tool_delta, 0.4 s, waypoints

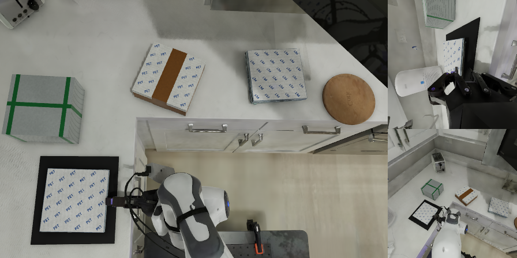R -175 948 7, -90 42 3, 42 91 -1, 30. Camera 990, 6 97 23, 100 -6 0

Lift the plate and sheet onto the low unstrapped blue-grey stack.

R504494526499500500500
